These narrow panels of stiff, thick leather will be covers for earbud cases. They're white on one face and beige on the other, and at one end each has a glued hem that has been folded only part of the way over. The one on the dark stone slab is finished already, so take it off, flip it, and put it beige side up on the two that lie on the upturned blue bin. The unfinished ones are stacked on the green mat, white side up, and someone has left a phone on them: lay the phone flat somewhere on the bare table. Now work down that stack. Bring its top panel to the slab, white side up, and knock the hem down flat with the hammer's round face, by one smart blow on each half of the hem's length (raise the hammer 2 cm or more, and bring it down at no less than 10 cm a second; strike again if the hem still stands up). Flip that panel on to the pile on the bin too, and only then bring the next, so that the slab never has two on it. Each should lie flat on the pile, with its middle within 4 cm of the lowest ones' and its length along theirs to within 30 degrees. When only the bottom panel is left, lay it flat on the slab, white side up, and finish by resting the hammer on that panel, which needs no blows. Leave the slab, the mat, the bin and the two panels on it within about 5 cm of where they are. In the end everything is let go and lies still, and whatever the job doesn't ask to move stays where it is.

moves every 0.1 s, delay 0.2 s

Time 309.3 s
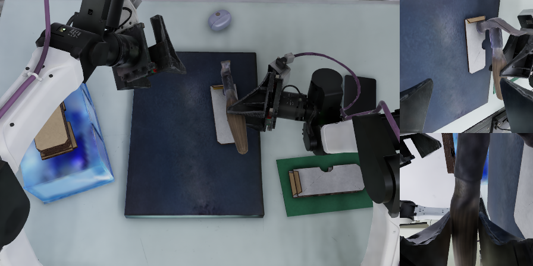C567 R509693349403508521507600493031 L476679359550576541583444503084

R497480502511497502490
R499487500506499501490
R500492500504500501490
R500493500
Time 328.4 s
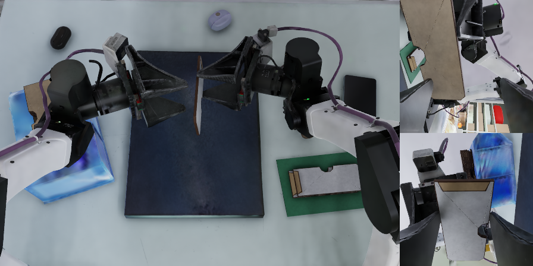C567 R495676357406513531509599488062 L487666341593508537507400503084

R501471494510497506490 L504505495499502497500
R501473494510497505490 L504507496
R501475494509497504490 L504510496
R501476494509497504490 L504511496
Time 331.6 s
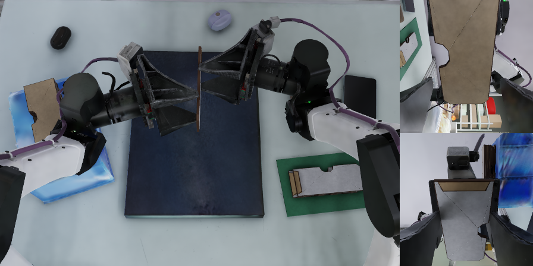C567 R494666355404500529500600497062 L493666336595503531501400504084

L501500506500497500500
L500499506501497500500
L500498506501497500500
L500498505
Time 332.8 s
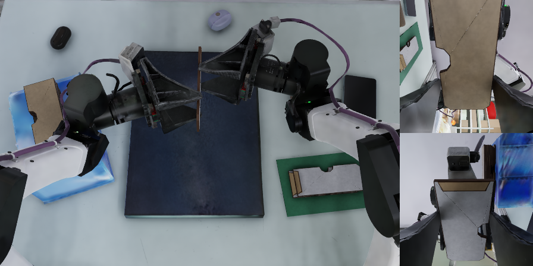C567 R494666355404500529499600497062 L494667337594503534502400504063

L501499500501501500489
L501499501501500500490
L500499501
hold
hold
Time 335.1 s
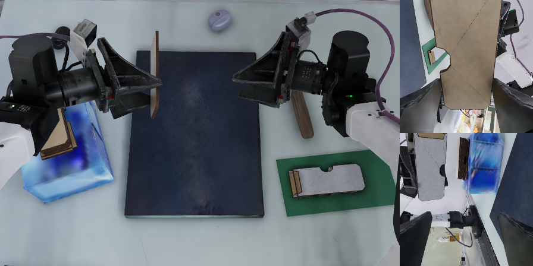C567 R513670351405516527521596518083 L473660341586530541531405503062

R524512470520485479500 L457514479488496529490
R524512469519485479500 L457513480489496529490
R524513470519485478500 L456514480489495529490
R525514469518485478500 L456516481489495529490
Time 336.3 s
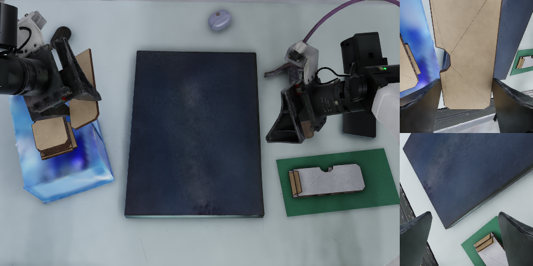C567 R531686335422562510550551570083 L439666337530586541588458523062

R524512474514478481500 L455520488491493528490
R523514473512477481500 L456521488492493527490
R523517470510476482500 L464525489492494521490
R522519469509475482500 L472531488492495517490
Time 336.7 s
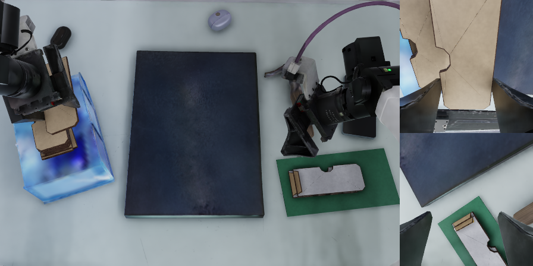C567 R538690332434575508545531584083 L428669336505592538594483529062

R522519469508474483500 L482532489493496511490
R522518469508473483500 L489528492495497507490
R522517470507473484500 L493518495497498504490
R522518470506472484500 L495512496498498503490
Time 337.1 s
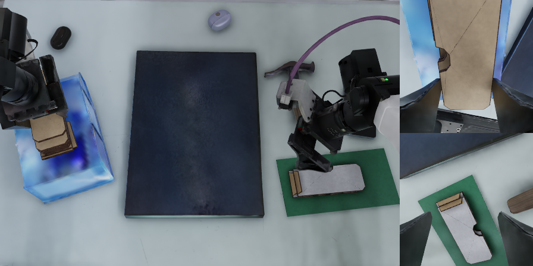C567 R545695327447585504530515594083 L421675334490594534595498532062

R521520471505473485500 L496509495498498502490
R519520473504474487500 L497510493497498502490
R514515477503480491500 L497510492497499501490
R510513483502485494500 L497510492496498501490
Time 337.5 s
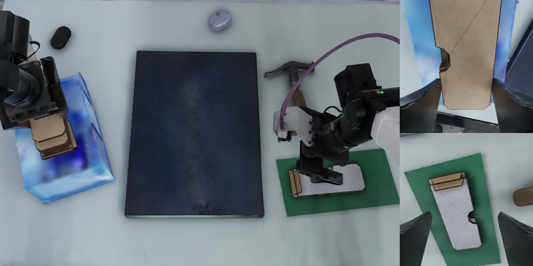C567 R551702321460592499510505599083 L420677335489593535594499533062

R505512487502489496500 L498507492497499501490
R503513487501491497500 L498503496
R502513487500493498500 L498502496
R501511487500494499500 L499500498
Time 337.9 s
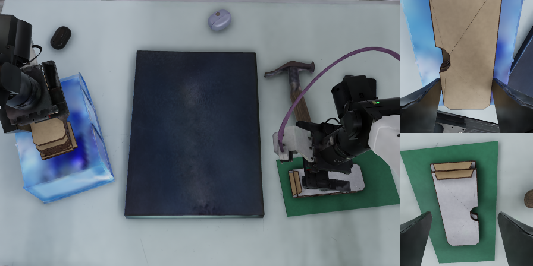C567 R554706319467594497497502600083 L420679333488594533594501533062

R500510488499495500500 L500498499
R499510488498496500500 L500498499
R499510488498497500500 L500498499
R499510487497497500500 L500498499
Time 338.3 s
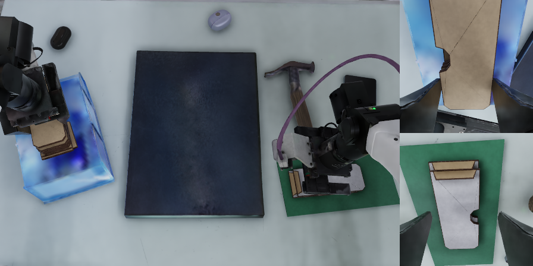C567 R555709319468595498494500600083 L419680333487594532594502533062

R499509485496497500500 L500498499
R498507486496497500500 L500498499
R498506485496497500500
R499507484495497500500
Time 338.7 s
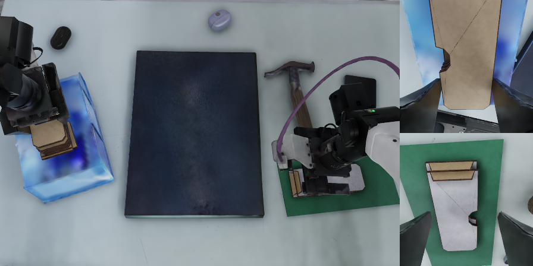C567 R555710319469595500493498600083 L419680333487594532594502533062

R499507483495497500500
R499505485495498500500
R499502489496499501500
R499500493
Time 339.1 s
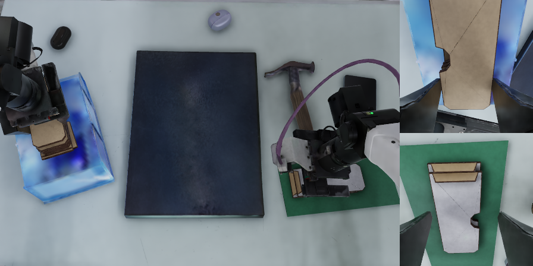C567 R555712318469595498492499600083 L419679333487594532594501533062

R499499496
R499499497
R499499499
hold
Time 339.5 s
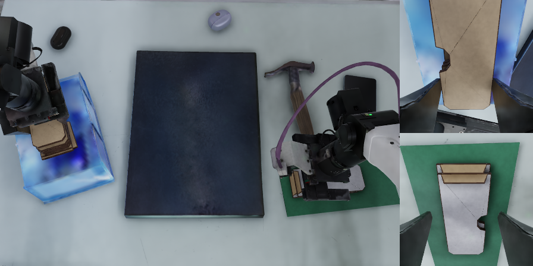C567 R555712316469595495491502600083 L419679333487594532594501533062

hold
hold
hold
hold
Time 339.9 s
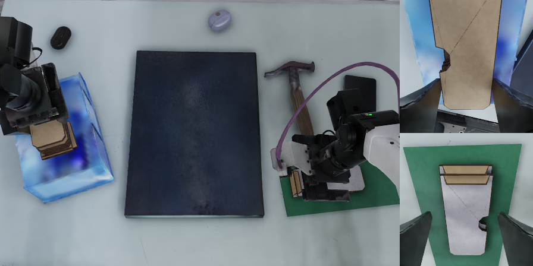C567 R555712315468595495491502600083 L419679333487594532594502533062

hold
hold
R500504501 L500500501500500500524
R500509502501499500500 L500500501500500500524
R500513502 L500500500500500500520
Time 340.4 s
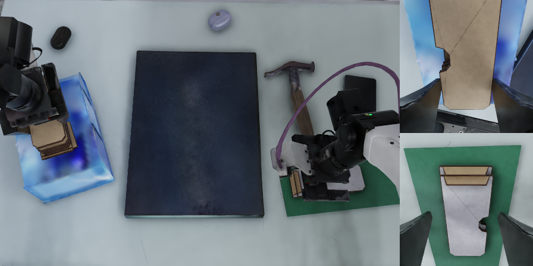C567 R554712315468595495491503600083 L419679333487594532594501533063

R500515503
R500512504 L500495501
R500508504 L500490501
R500505505 L509482505501501498500
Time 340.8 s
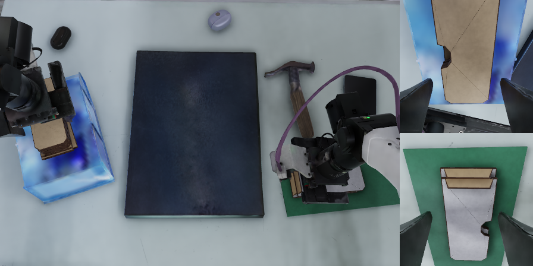C567 R554714315468595494490503599083 L419679333487594532594502533084

R500504504 L517475510502502495500
R500504503 L530479515502504491500
R500504502 L541489517501507488500
R500503501 L545500516499507487500
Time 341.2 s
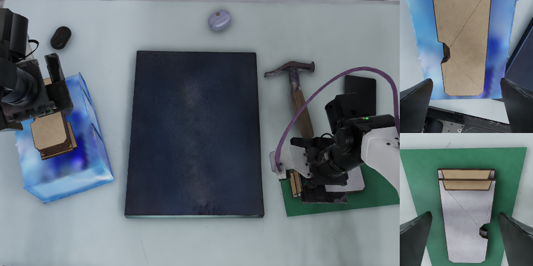C567 R554715315468595495490502599083 L421673334488593536594499533084

R500502501 L548504518499508486500
L549502521500508485500
L551499525502508484500
L539499521503506487500
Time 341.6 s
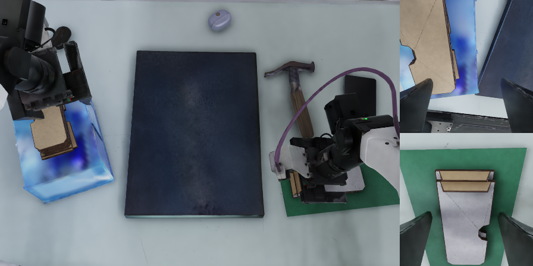C567 R554716316468595495490502599083 L432671338499593537596490527084

L541501523504506486500
L543502524504506485500
L550503528505507484500
L555506531505509483500
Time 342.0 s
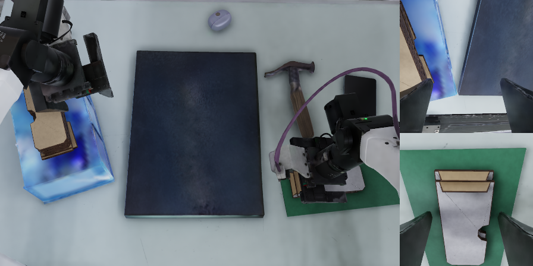C567 R554716316468595495490502599083 L442670342511592538595479522084

L556508531506509482500
L555508531507509482500
L542505525506507485500
L540506523505506486500
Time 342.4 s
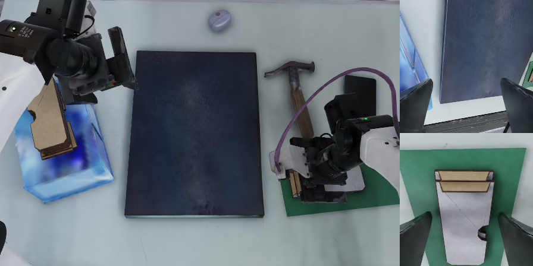C567 R554716316468595495490502599083 L454673348525589539593467516084

L536508520504506488500
L536511519503506488500
L534512516502507489500
L530511514502506490500
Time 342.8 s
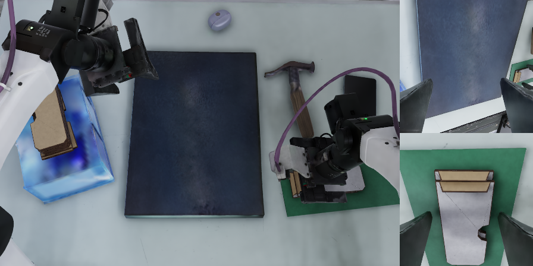C567 R554716316468595495490502599083 L463674353535583542589457511084

L525510511502505492500
L522510509501505493500
L521511508501505494500
L520513507500505494500
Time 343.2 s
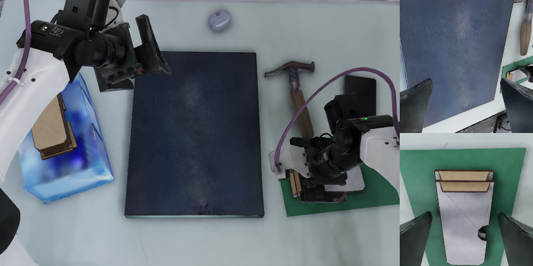C567 R554716316468595495490502599083 L469675356542580543587451507084

L520513507500505494500
L520512506500505494500
L518512505500505495500
L516512503499504496500
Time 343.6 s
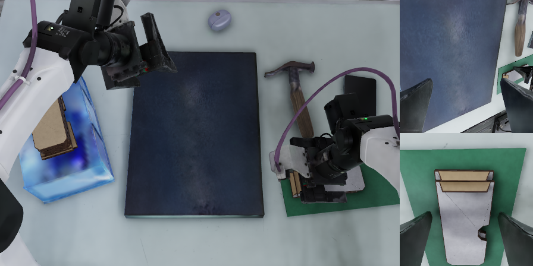C567 R554716316468595495490502599083 L472675358545578543585448505084

L513512502499504497500
L511511502499504497500
L511511502499504497500
L510511502499504497500
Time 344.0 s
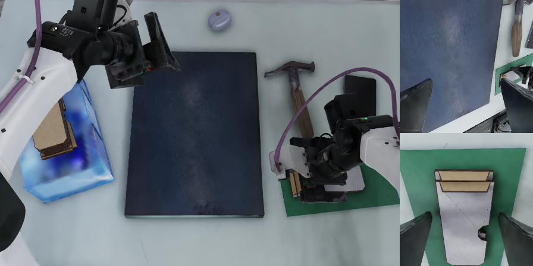C567 R554716316468595495490502599083 L473676359547577544584447504084

L509511501498503498500
L506507500
L503501500
L501497500
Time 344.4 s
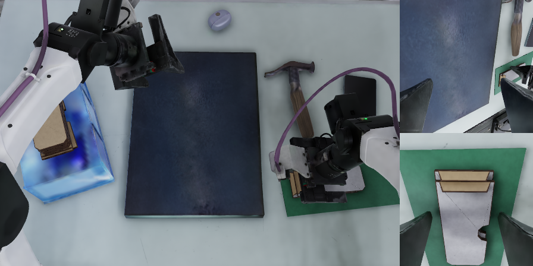C567 R554716316468595495490502599083 L476679359549577541583445503084

L500497500
L499497500
L499498500
L499498500
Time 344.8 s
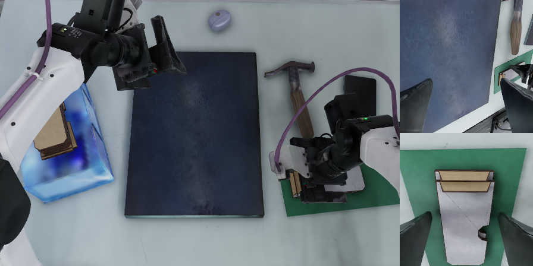C567 R554716315468595495490502599083 L476679359550577540583444503084

L499498500
L499498500
L499498500
L499498500
L499498500
R501499501 L499498500
L499498500
L499498500
L499498500
L499498500
L499498500
L499498500
L499498500
L499498500
L499498500
hold
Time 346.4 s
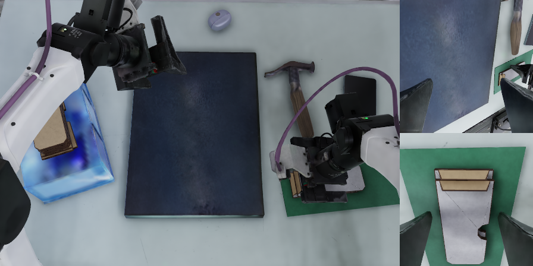C567 R554716316468595495490502599083 L476679359550577540583444503084

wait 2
L500498500
L500498501
R500500499500500500466 L500498501
R500499499500500500466 L500498501
R500500499500500500476 L500498501
R500500500500500500489 L500498501
R500500500500500500489 L500498501
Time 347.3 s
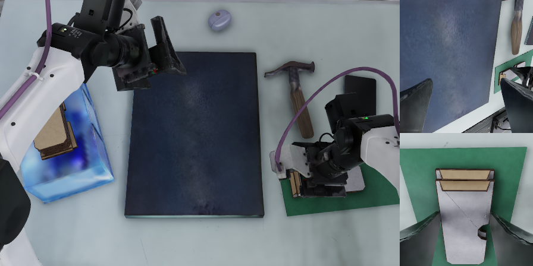C567 R554716316468595495490502599062 L476679359550577540583445503084

R500500500500500500489 L500498501
R500494500
R500489500
R500476500
R499465501
R495460505501505500490
R491461508501509500490
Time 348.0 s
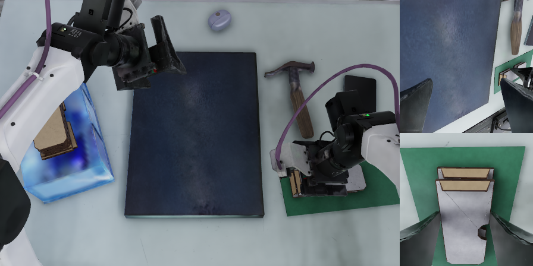C567 R554713316468595494490503599062 L476679359550577540583445503084

R485472512500517500490
R479482514498523500490
R474488518498527500490
R473492523498530499490
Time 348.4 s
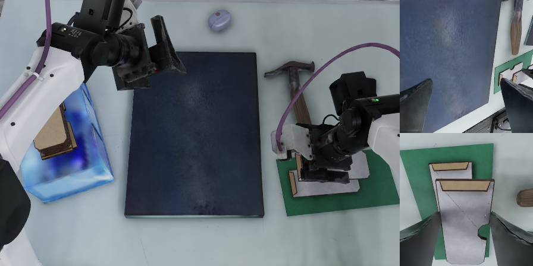C567 R552703321467594499498500600062 L476679359550577540583445503084

R474495527498532499490
R474495531500534499490
R474494533501534499490
R473493534502534499490
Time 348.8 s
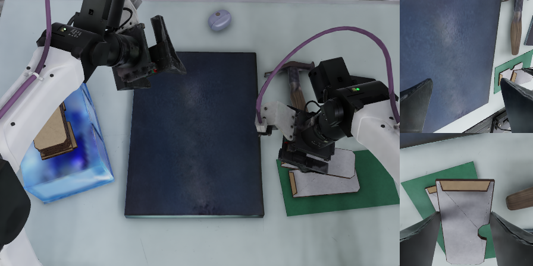C567 R544700326468595504521503598062 L476679359550577541583445503084

R472493535502534500490
R472494534503534500490
R473496533503535500490
R473497533503534500490
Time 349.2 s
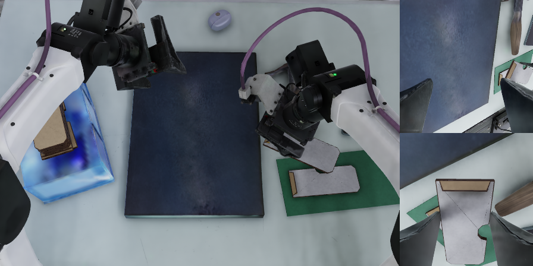C567 R537698335472595511547504588062 L476679359550577541583445503084

R473499534503534500490
R473500534503534500490
R474501533504534500490
R474501532504534499490
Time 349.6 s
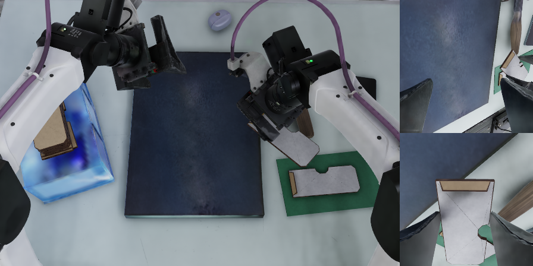C567 R530698343477596518570504571062 L476679359550577541583445503084

R474501531504534499490
R474501531504534499490
R476501529503534499490
R477502528502534499490
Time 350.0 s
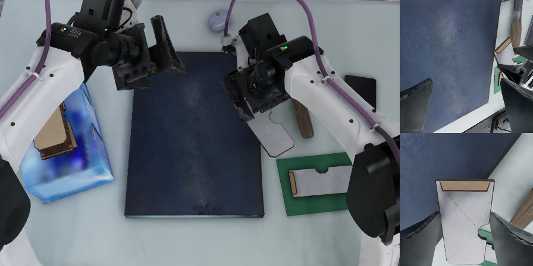C567 R522699353484596525587502549062 L476679359550577541583445503084

R479503526502533499490
R480504524502533498490
R485510517501527498490
R489514512501522497490
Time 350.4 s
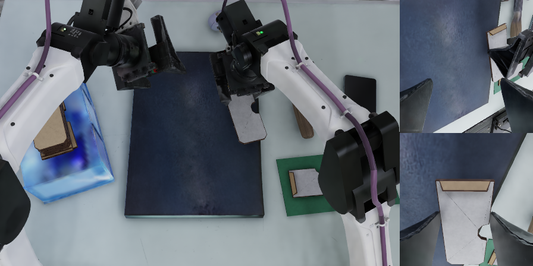C567 R515700362491595529597502523062 L476679359550577541583445503084

R495511505501515497490
R498511503502511497490
R498509504504507498490
R498509505505505498490
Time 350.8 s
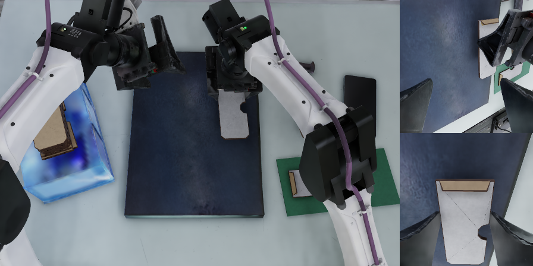C567 R512705365497596527600501505062 L476679359550577541583445503084

R497509505505503498490
R497508505505503499490
R496507507506503499490
R496508506505503499490
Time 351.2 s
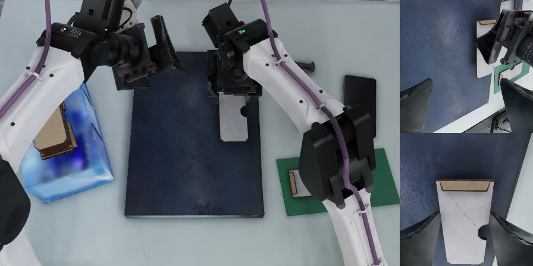C567 R512707364499596526600500502062 L476679359550577541583445503084

R496505506505502499490
R496504507506502499490
R496506506505502499490
R497505505505502499490
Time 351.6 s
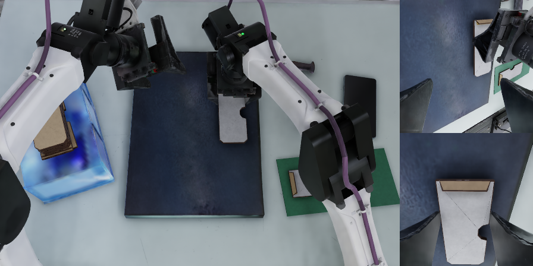C567 R512709364499596527600501502062 L476679359550577541583445503084

R497502506505502499490
R497501506505502499490
R497500505505502499490
R497500505505502499490
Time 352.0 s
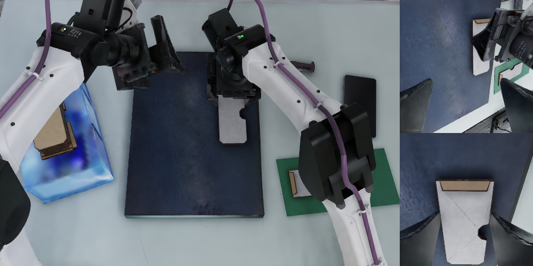C567 R512711364499596527600501502062 L476679359550577541583445503084

R497500505505502499490
R497498504504502499490
R497498504504502499490
R497498504503502500490
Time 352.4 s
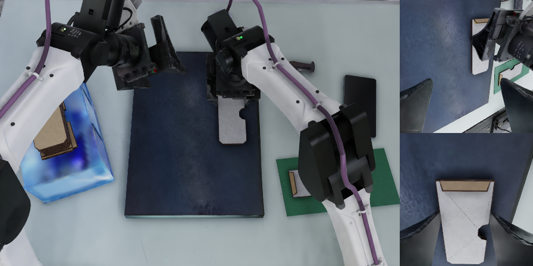C567 R512711365500596528600500501062 L476679359550577541583445503084

R498498504
R498498504
R499498502
R501498500
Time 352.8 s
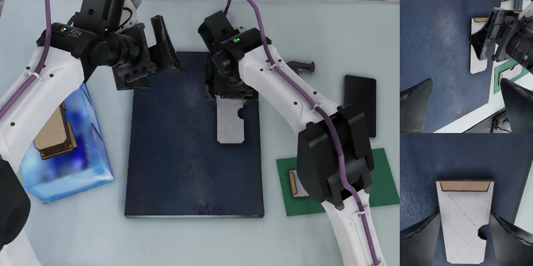C567 R511712365501595530600499500062 L476679359550577541583445503084

R502498498
R502498498
R502498498
R502498498
R502498498
